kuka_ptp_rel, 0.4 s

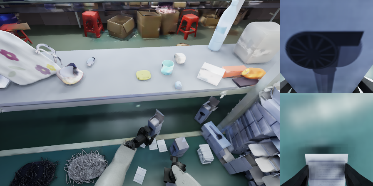R joints 15 -14 23 92 -70 -52 -60, 312 -144 49, 3 -3 -100, -18 -98 3, 52. L joints 9 4 -24 -50 -1 -17 26, 584 -45 92, 63 -72 -30, -76 -65 0, 67. Torso joints -64. Base. Camera 159 59 990, 66 -2 -75, 0 -100 2

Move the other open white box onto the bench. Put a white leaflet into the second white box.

R: PTP_REL {A1 2.16, A2 -2.96, A3 2.91, A4 4.54, A5 1.66, A6 2.47, A7 4.64}
R: GRIP(49.2)
L: PTP_REL {A1 -7.36, A2 3.40, A3 0.65, A4 -7.41, A5 0.17, A6 0.38, A7 -0.56}
L: GRIP(64.4)
